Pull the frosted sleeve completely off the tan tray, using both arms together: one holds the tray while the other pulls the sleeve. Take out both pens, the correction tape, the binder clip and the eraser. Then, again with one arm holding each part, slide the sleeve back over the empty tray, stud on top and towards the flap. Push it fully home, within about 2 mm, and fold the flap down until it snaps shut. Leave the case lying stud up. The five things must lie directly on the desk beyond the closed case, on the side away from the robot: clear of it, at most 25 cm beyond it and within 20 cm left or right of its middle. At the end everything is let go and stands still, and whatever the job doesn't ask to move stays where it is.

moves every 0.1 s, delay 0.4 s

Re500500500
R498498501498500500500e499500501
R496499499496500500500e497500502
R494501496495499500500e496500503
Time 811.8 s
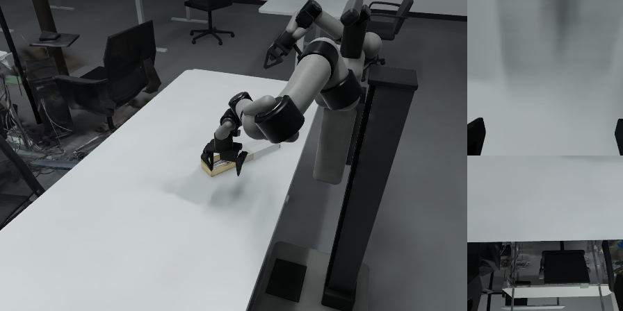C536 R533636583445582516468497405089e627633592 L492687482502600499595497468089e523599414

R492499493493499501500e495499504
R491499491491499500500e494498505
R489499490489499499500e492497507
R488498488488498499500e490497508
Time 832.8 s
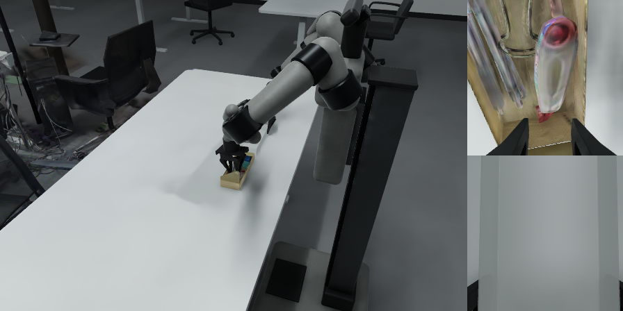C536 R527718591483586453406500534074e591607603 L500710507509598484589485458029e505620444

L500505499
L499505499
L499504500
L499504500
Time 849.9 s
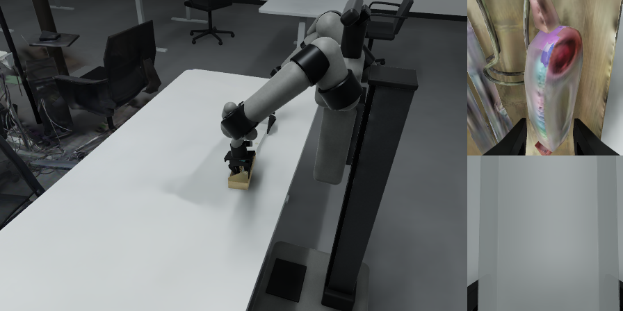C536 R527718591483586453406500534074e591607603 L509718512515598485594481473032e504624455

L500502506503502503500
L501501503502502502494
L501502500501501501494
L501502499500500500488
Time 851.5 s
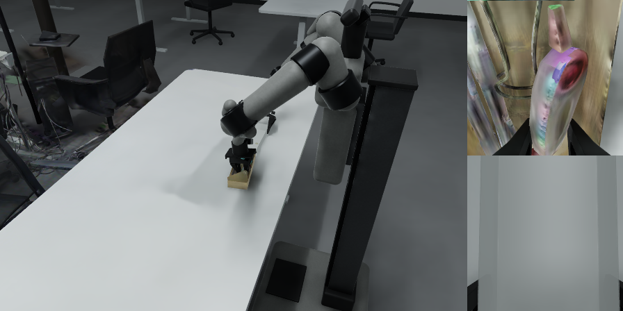C536 R527718591483586453406500534074e591607603 L509718515512598487595485473024e504623457

L498491498
L498490499
L495491499
L496494499
L497495499
L496496499e499491502
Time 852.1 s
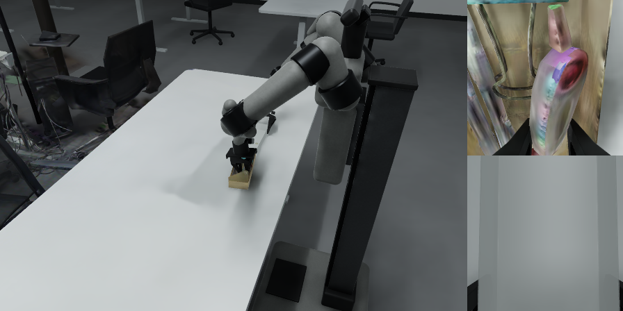C536 R527718591483586453406500534074e591607603 L509717515512598487595485472024e504623457

L496496500
L494496500
L495497500
L498498500
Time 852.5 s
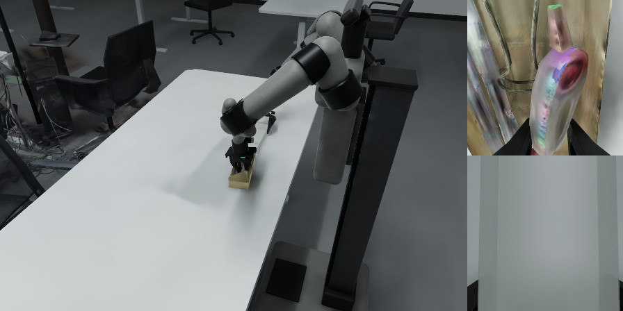C536 R527718591483586453406500534074e591607603 L509717515513598487595484472024e504622457

L499499501
L499499500
hold
hold
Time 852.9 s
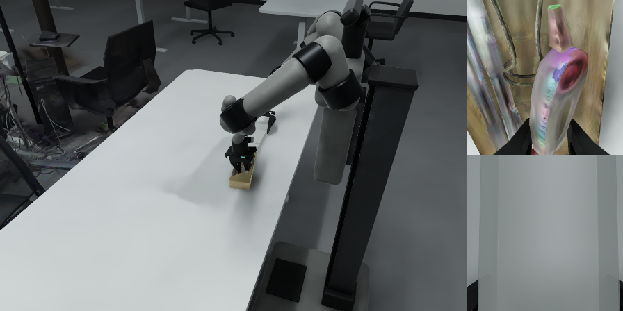C536 R527718591483586453406500534074e591607603 L509716515513598487595484472024e503620457

hold
hold
L499491500
L498482501
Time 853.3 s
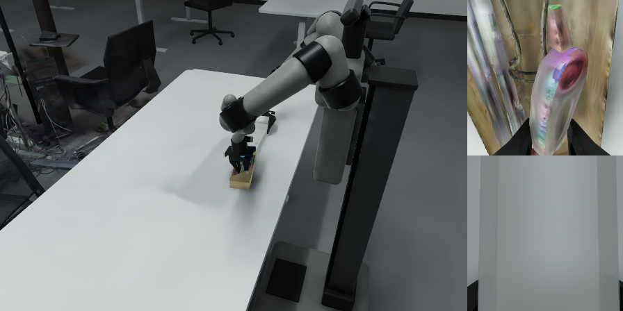C536 R527718591483586453406500534074e591607603 L508715515512598487595484472024e503620457

L490476503
L482475503
L470482506500500500500
L463490509
L460494508500501502500
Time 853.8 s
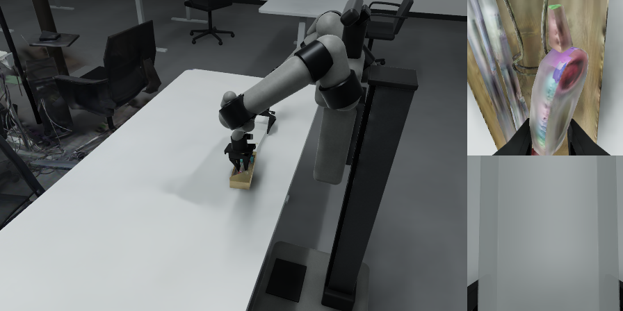C536 R527718591483586453406500534074e591607603 L508712515512598487595485472024e503617457

L466497511
L466500511
L466502509500502500500
L466504510
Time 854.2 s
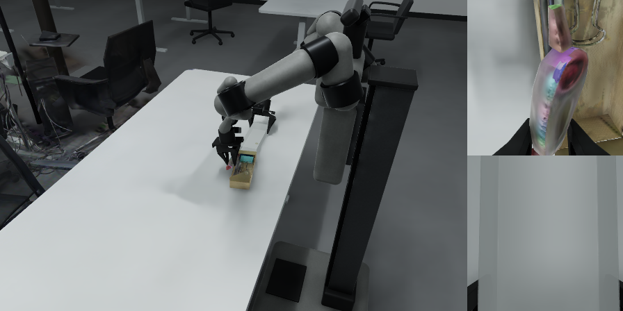C536 R527718591483586453406500534074e591607603 L496706517513598487595484473024e502609459

L466506510
L468507510499502500500
L470509512
L471512513
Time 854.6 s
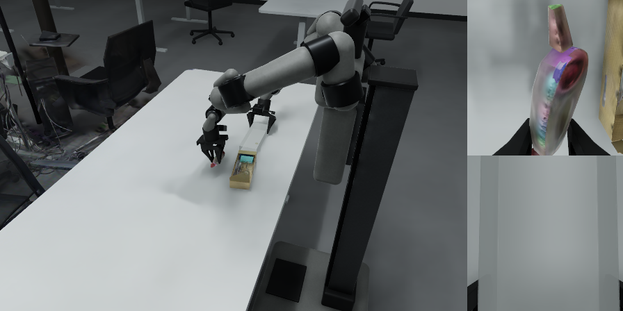C536 R527718591483586453406500534074e591607603 L482706520513598488594484471024e502607465

L477515510
L490524507
L498531506
L506530504
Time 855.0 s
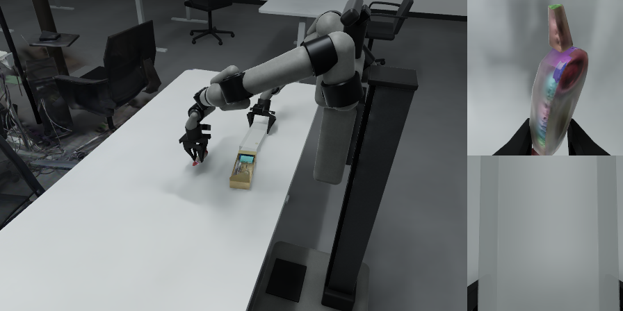C536 R527718591483586453406500534074e591607603 L465707524510599487594487470024e503608472

L510524502
L508514502500501498533
L506508501500501499533
L505506500500500499523
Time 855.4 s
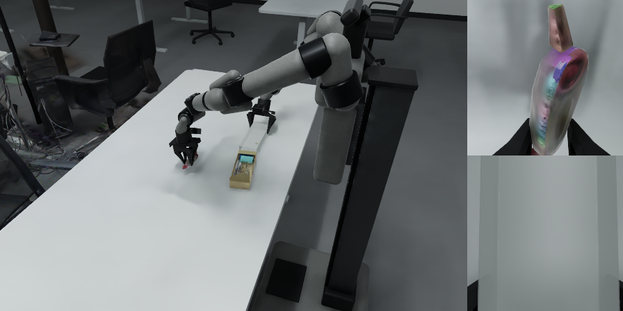C536 R527718591483586453406500534074e591607603 L457714526509599487594487470024e504614480

L505506499
L506506499
L506506500
L505505500
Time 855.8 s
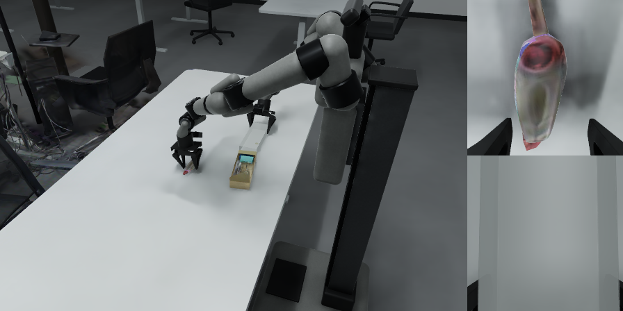C536 R527718591483586453406500534074e591607603 L458717526510599487594486469053e505617481

L503488500
L501470500
L512463503501499501500
L518462503502497504500
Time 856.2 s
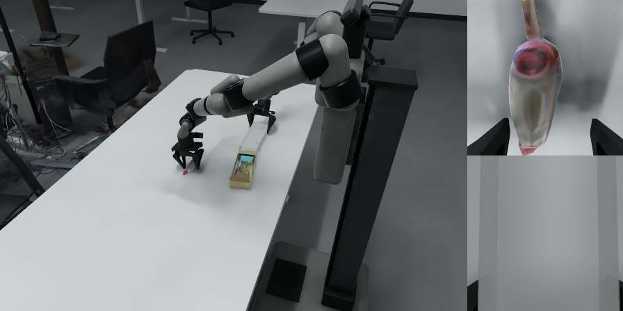C536 R527718591483586453406500534074e591607603 L459718526511598487594485469055e504617481

L529479505502497504500
L530490504502497504500
L529495503501497504500
L531496504501497503500
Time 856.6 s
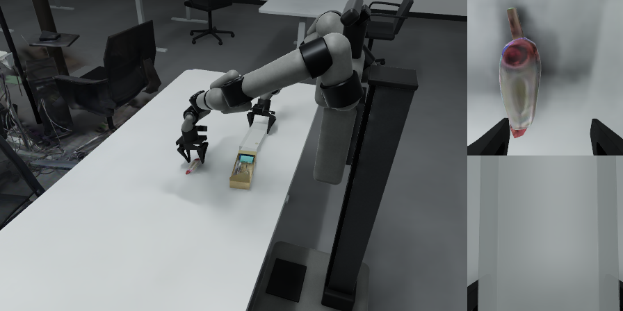C536 R527718591483586453406500534074e591607603 L466710528513599489594484469055e503613477

L533497505502497502500
L536499506502497501500e499517490
L537501505502496501500e499522491
L537502505502497501500
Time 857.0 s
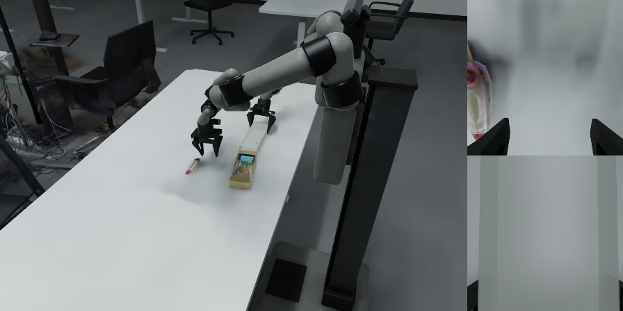C536 R527718591483586453406500534074e591607603 L478706531507599492596491472055e502610471

L538501505502497501500
L535501505502497501500
L533503504501497500500
L528503503
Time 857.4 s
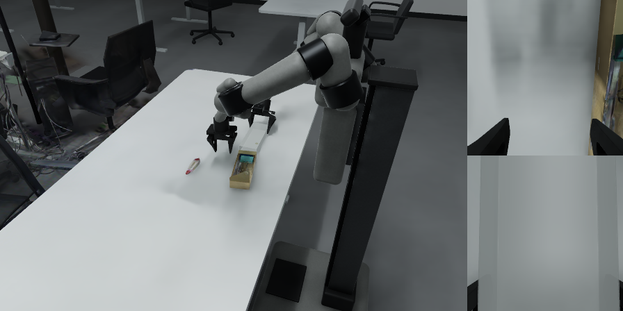C536 R527718591483586453406500534074e591607603 L491704535503600496597496476055e502616468

L523502504501499499500e504515502
L520500505e503511502
L511500503
L508504501500499500500
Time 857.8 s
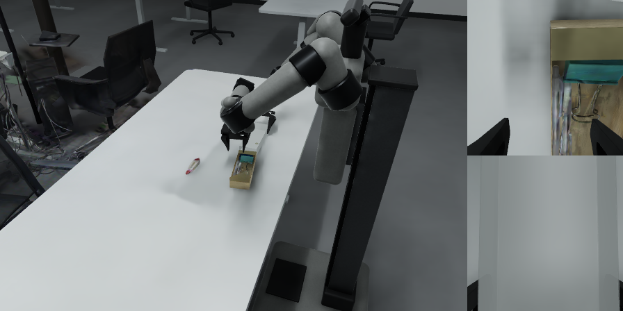C536 R527718591483586453406500534074e591607603 L503704536500600498598499480055e503626467

L505506501
L507507500e499494503
L506506500e497488504
L500504499
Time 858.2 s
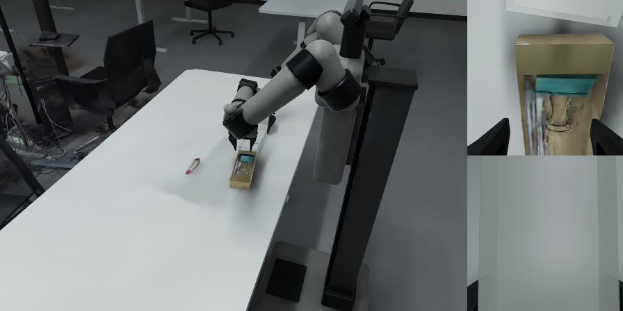C536 R527718591483586453406500534074e591607603 L508705538500600499598499481055e505631468

L495500502
L498501503
L499502502e497488504
Le497488503
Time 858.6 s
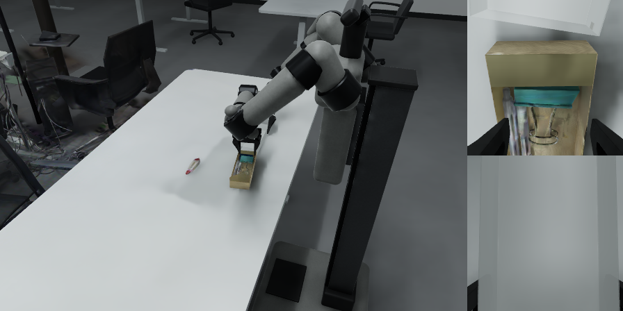C536 R527718591483586453406500534074e591607603 L512709537502600499598497482055e505632469

L497497500
L494496502
L494496501
L497498500
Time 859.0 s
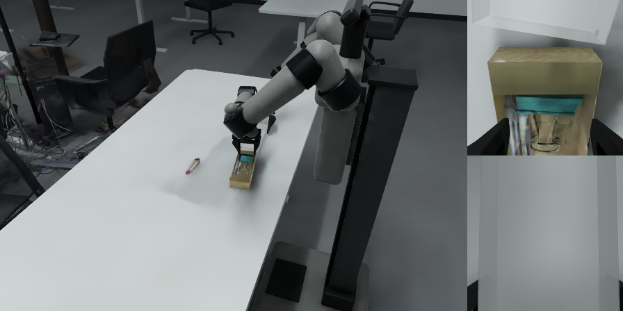C536 R527718591483586453406500534074e591607603 L513710538503600499598497482055e505631469

hold
hold
hold
L499501499501500502500
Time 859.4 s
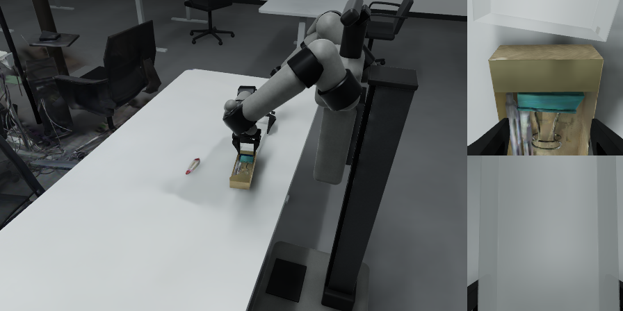C536 R527718591483586453406500534074e591607603 L512709538501600499598498481055e505629470

L499503497502500504500
L503505495502500504500
L506508493501500502500e501504495
L509510493500500500500e501502498
L506508494
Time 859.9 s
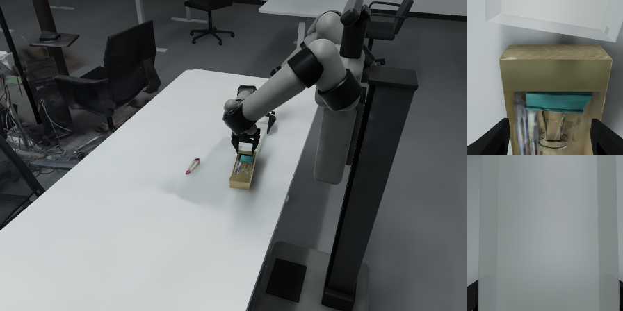C536 R527718591483586453406500534074e591607603 L510709538497600500598503481055e505629470

L500506496
L501507497499499498500
L502507497499499497500
L503507497499500496500e498491504
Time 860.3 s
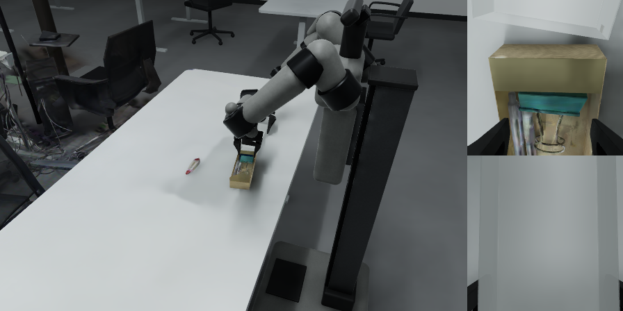C536 R527718591483586453406500534074e591607603 L512711537494600502598507480055e505631468

L502506499499500496500e498488507
L500506498498500496500
L504505503498500496500
L504505505499500497500
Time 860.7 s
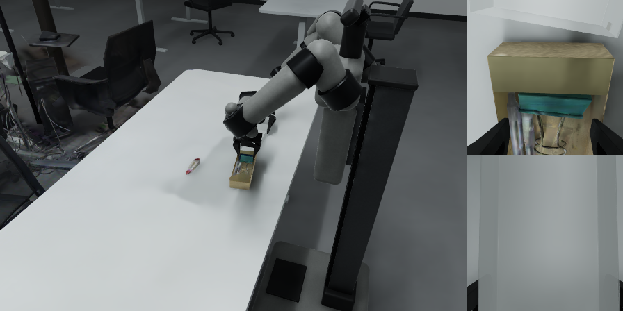C536 R527718591483586453406500534074e591607603 L512712537495600502598505481055e505630468

L503503504
L503503503
L503503504e500495508
L504503505e501495509
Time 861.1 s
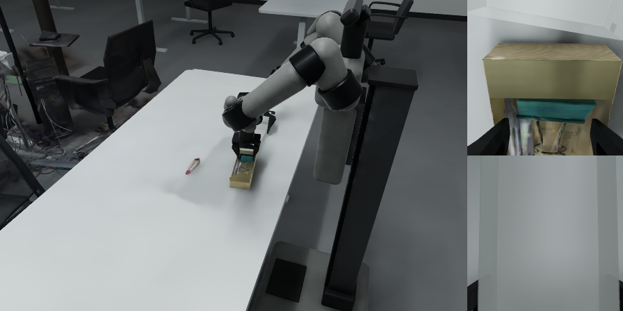C536 R527718591483586453406500534074e591607603 L511714537500600501598501482055e504627470

L504503503
L504505501
L503506501
L503506501
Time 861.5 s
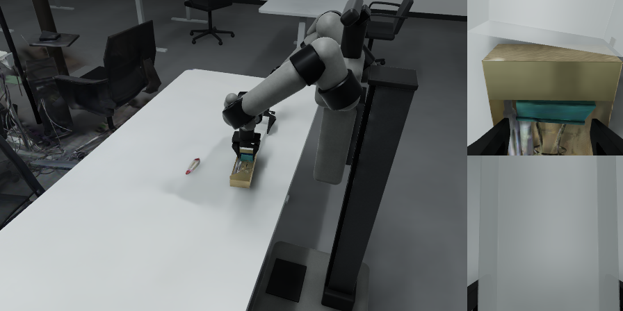C536 R527718591483586453406500534074e591607603 L512714539500600501598500482055e505626472

L503506500
L503505499
L503505499
L503505499
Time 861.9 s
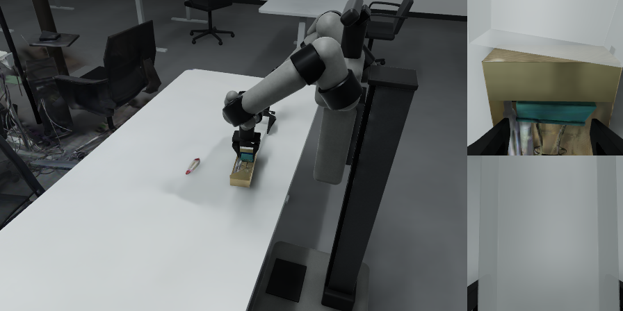C536 R527718591483586453406500534074e591607603 L512715540500600501598500482055e505626474

L503505499
L503505499
L503505499
L504505499
L503503499500501499496
L502502499
L501500499
L499497500
L500498501
L500500500
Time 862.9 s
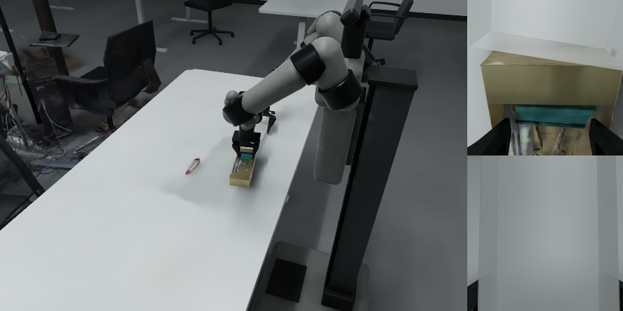C536 R528718591483587453406500534074e591607603 L512715540500600501598500482053e505625474

L500500500
hold
hold
hold
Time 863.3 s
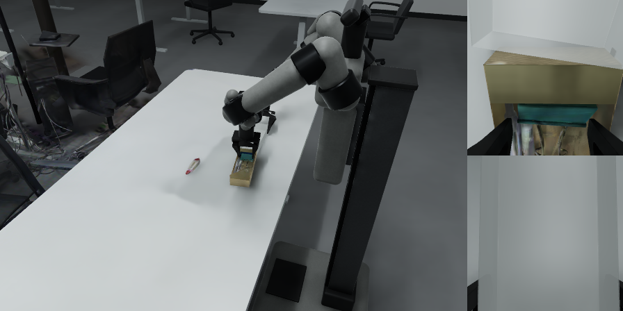C536 R528718591483587453406500534074e591607603 L512715540500600501598500481051e505625474

hold
L499500496
L499500492499502501500
L498500489499502501476
L498502487499501500476
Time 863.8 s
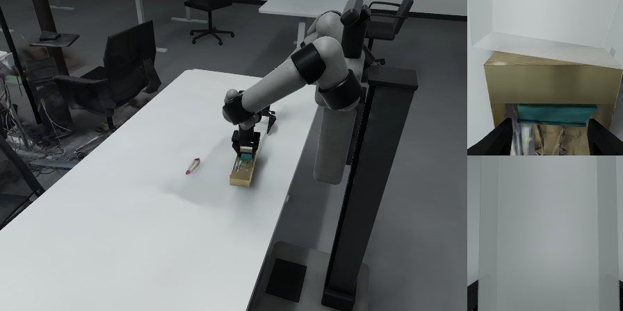C536 R528718591483587453406500534074e591607603 L511714540501600501598499481051e505625474

L498503488500500500488
L499503489
L500502492
L499503496
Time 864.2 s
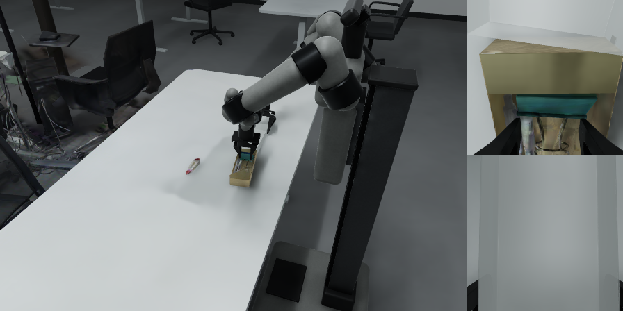C536 R528718591483587453406500534074e591607603 L511714538500600500598500479032e504624473

L500504498
L501505497
L502506498
L502507498
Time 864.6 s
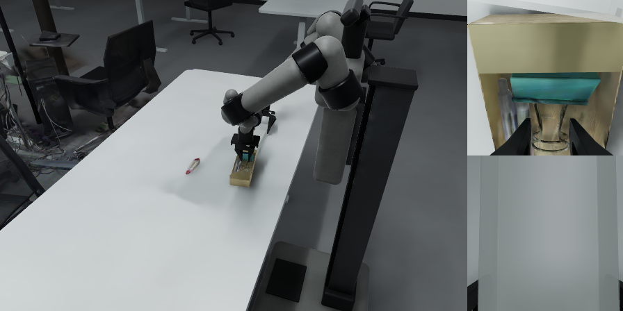C536 R528718591483587453406500534074e591607603 L511715535500600500598500480026e504623471

L503507498
L504505498
L503504498
L504504498
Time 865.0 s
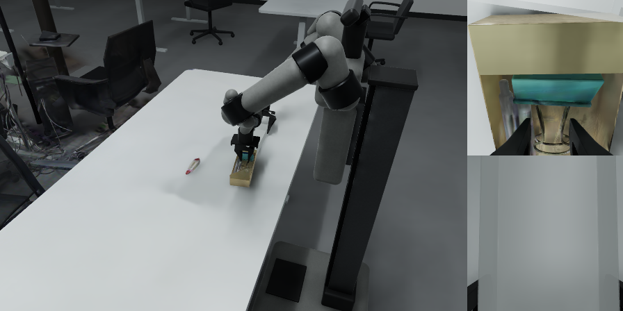C536 R528718591483587453406500534074e591607603 L510716535499600500598501479026e504623471

L503504498
L504504498
L503503499
L504503499
L503503499
L503501499
L504499499
L505498499
L505498499
L505500499
L503501499
L503502499
L503503498
L504503499
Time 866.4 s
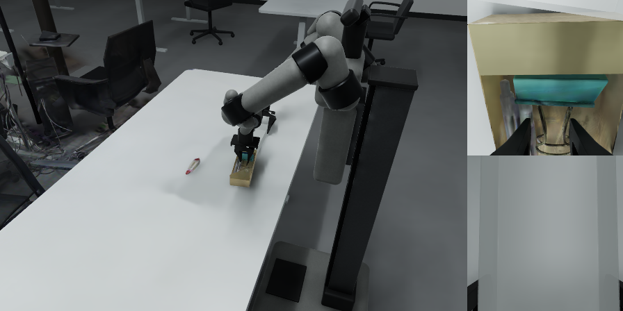C536 R528718591483587453406500534074e591607603 L510716535499600501598501479026e504623471

L504504498
L504504498
L504504498
L504504497
L503504497
L504504497
L504504497
L504504497
L504504497
L503503498
L501500499
L500500496
L499499494
L500498492
L498499489
L497499488
L498498490
L498498491
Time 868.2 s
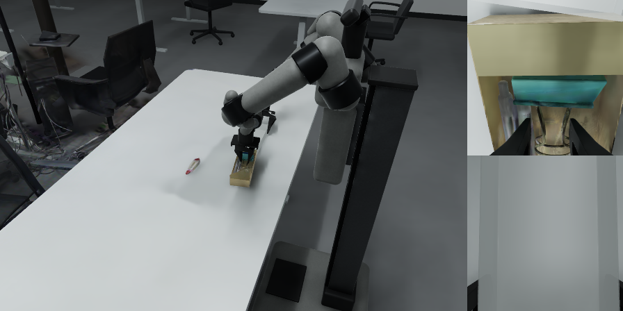C536 R528718591483587453406500534074e591607603 L510716535499600501598501479026e504624470

L497498492
L497498491
L496498491
L496499491
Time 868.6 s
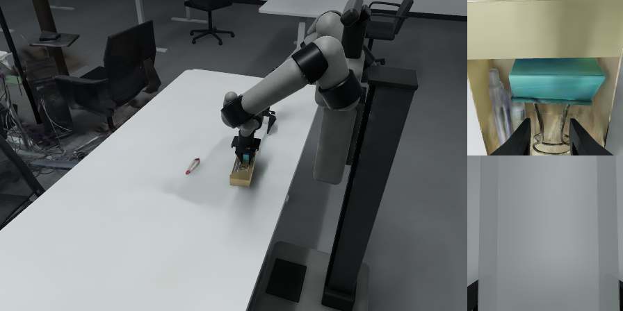C536 R528718591483587453406500534074e591607603 L511716532500600501598500479026e504623468

L496498491
L497498492
L496498493
L497498496
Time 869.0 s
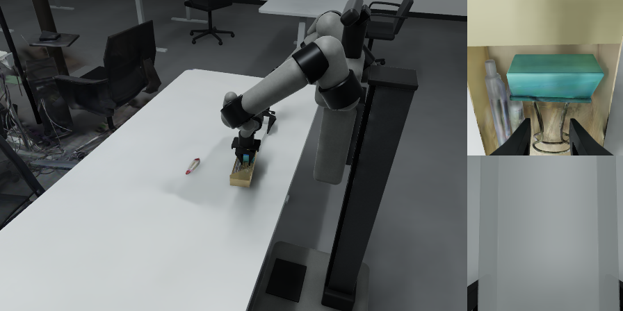C536 R528718591483587453406500534074e591607603 L511716531500600501598500479026e504623466

L497498496
L497498496
L500500500500500500500
L500500500
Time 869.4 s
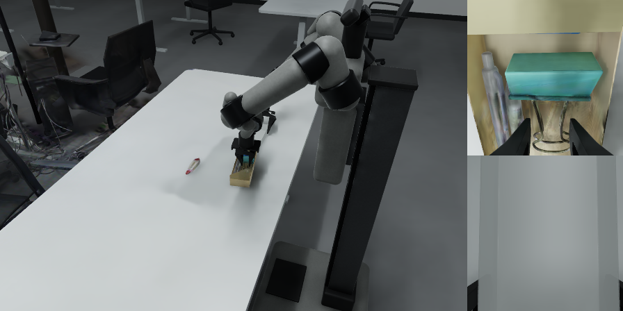C536 R528718591483587453406500534074e591607603 L511716529500600501598500479026e504622465

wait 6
L500489500
L500478500500501500500
L498478502500509500540
L495484504500516502540
L495490504500520503540
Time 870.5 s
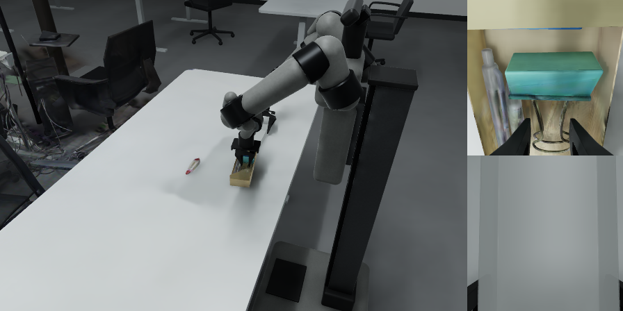C536 R528718591483587453406500534074e591607603 L511716529501600501598500479026e503621465

L499491507501520501530
L498490509502520501519
L497491507501520502507
L499492506501520501500
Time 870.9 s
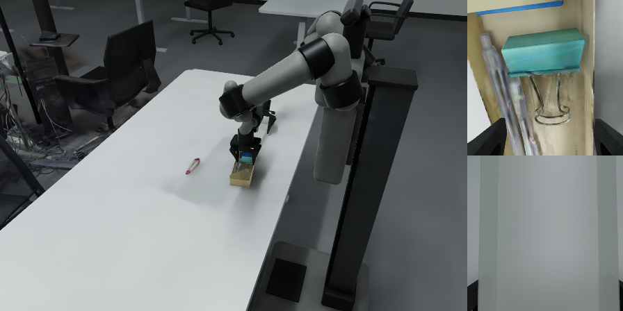C536 R528718591483587453406500534074e591607603 L511711527501600499594499466065e503613465

L500492507501520501500
L499492506501520501500
L499493506501520502500
L499493506501520502500
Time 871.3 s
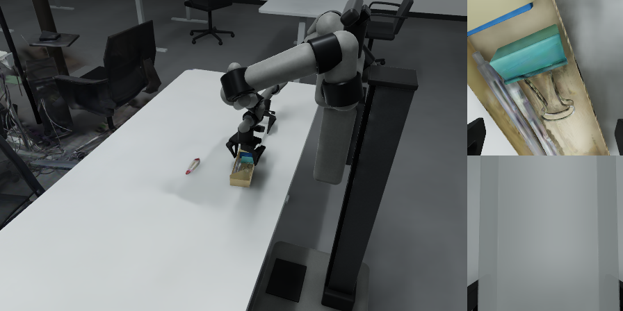C536 R528718591483587453406500534074e591607603 L511710528501600500581499442089e504603468

L500494506500520501500
L500494506500520501500
L499494506501520501500e503491501
L497494505501519502500e503492500
